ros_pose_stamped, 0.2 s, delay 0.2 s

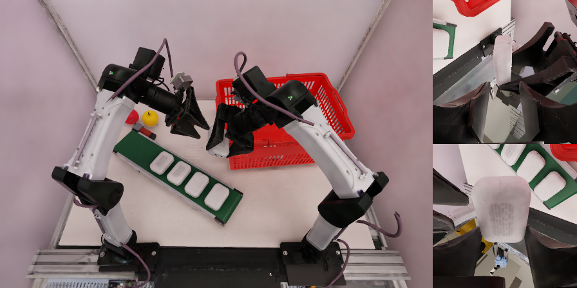R 211 -6 339, 18 58 -80, 1 -81 -59, 60. L 258 44 373, 1 -81 -59, -2 -59 81, 42. Camera -140 -8 872, 56 2 -83, 0 -100 -2
right_pose: {position: {x: 0.2107, y: -0.0062, z: 0.3391}, orientation: {x: -0.947, y: 0.025, z: -0.089, w: 0.307}}
right_gripper: {position: 0.0599}
left_pose: {position: {x: 0.2579, y: 0.0444, z: 0.3732}, orientation: {x: 0.890, y: -0.004, z: 0.010, w: 0.455}}
left_gripper: {position: 0.0416}

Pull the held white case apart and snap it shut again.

right_pose: {position: {x: 0.2105, y: -0.0048, z: 0.3416}, orientation: {x: -0.946, y: 0.023, z: -0.093, w: 0.311}}
right_gripper: {position: 0.0182}
left_pose: {position: {x: 0.2579, y: 0.0445, z: 0.3732}, orientation: {x: 0.890, y: -0.004, z: 0.010, w: 0.455}}
left_gripper: {position: 0.0414}
